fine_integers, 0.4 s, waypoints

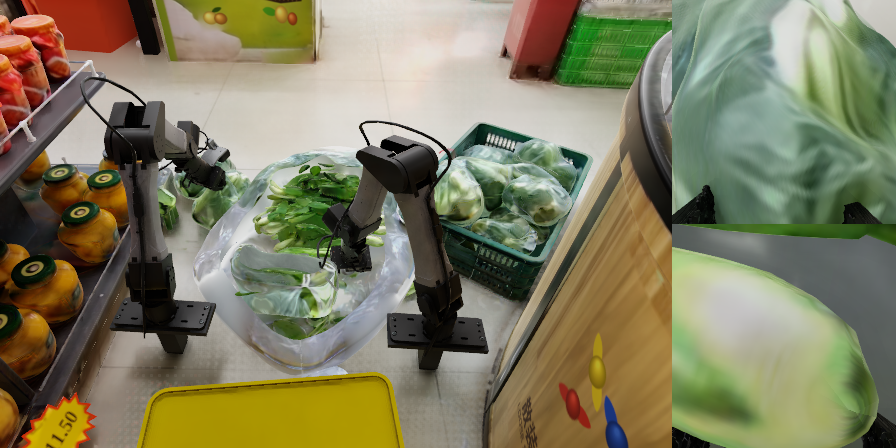R 262 -104 19, 31 5 -95, 17 -99 0, 60. L 480 309 128, 49 -22 -84, -41 -91 0, 43. Camera -532 -103 917, 74 4 -67, 6 -100 1
26197,-10425,1930,-30646,-2628,-4950,6013,48035,30855,12838,28431,-6080,8327,4330

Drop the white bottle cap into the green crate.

26183,-10417,1933,-30650,-2621,-4970,5166,48268,30680,12268,28470,-5979,8127,3475
